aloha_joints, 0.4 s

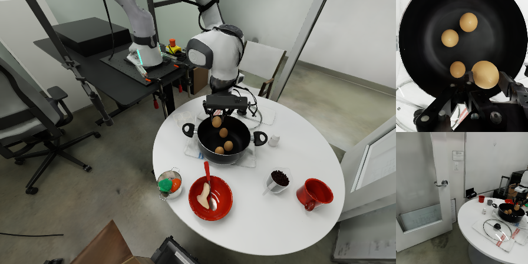R joints -29 40 15 -120 -22 156 -122, 547 -116 166, -1 0 -100, -82 -57 1, 39. Camera 775 -556 631, -40 53 -75, 79 61 1
[-0.510, 0.693, 0.264, -2.088, -0.379, 2.718, -2.136, 0.47]

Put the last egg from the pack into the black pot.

[-0.443, 0.864, 0.188, -2.002, -0.398, 2.821, -2.119, 0.00]
